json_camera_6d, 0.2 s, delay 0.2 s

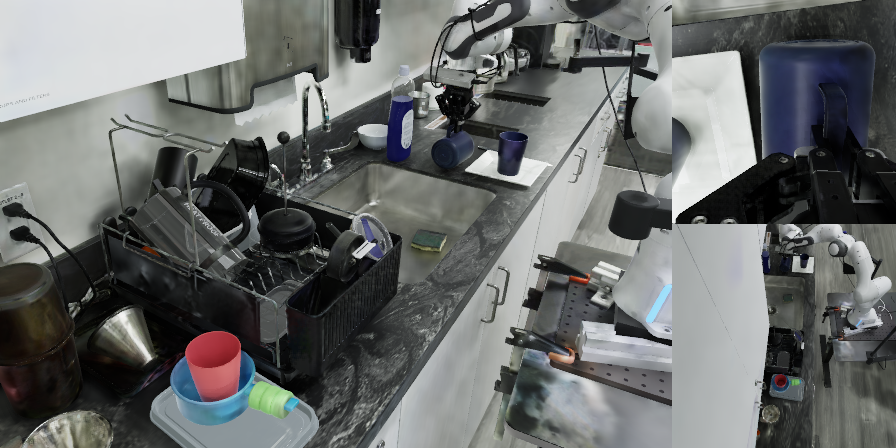R 337 -274 1544, -1 87 50, -76 -33 56, 7. Camera 776, 1 -87 -49
{"arm": {"position": [0.337, -0.274, 1.544], "rotation": [-0.648, 0.376, -0.662, -0.761, -0.327, 0.560], "gripper": 0.007}}

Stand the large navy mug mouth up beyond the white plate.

{"arm": {"position": [0.323, -0.300, 1.523], "rotation": [-0.561, 0.753, -0.343, -0.775, -0.333, 0.536], "gripper": 0.000}}
